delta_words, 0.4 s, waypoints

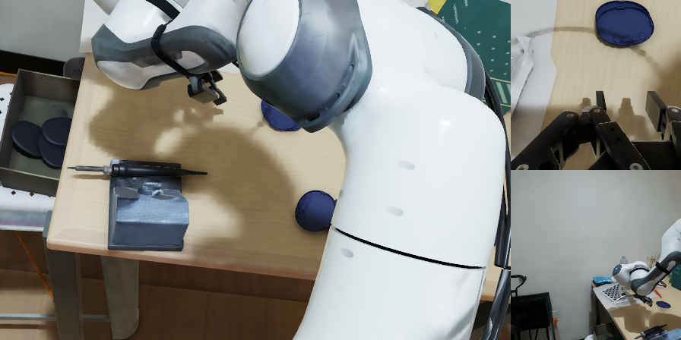R 154 815 684, 64 76 8, 16 -3 -99, 43. Camera 867, 22 82 53, 96 -26 0

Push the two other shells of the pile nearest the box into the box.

R right 136 up 8 away 6 tipaway 1 cw 4 tipright 1 close 1
